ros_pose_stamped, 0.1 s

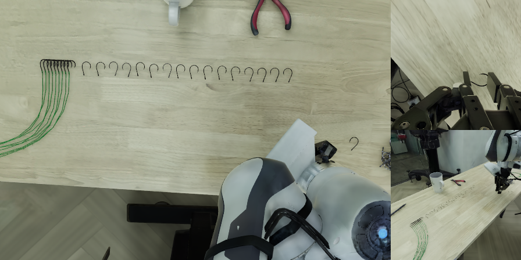R 471 -201 35, -2 2 -100, 79 -61 -3, 28. Camera 645 -10 751, -15 2 -99, 1 -100 -2
pose: {position: {x: 0.4708, y: -0.2012, z: 0.0355}, orientation: {x: -0.898, y: -0.440, z: 0.004, w: 0.014}}
gripper: {position: 0.0280}

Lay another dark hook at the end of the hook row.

pose: {position: {x: 0.5293, y: -0.2121, z: 0.0419}, orientation: {x: -0.859, y: -0.513, z: 0.001, w: 0.000}}
gripper: {position: 0.0003}
